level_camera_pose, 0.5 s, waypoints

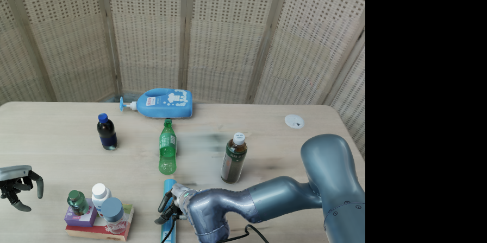R -47 732 328, -89 45 -12, 10 44 89, 38, tips -41 90 115, -60 124 132, -60 81 85, -71 68 75, -75 71 47. L -381 714 356, 56 73 -39, 14 37 92, 41, tips -11 89 122, 4 125 139, 8 93 80, 28 73 79, 49 83 86. Camera 827, 1 74 67, 100 -2 0
R488683332411545488510544589038t500500500i500500500m500500500r500500500l500500500 L405678339556573461514537592041t500500500i500500500m500500500r500500500l500500500

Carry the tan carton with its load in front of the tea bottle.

R478689332411545488510544589037 L411690341556573461515538591039
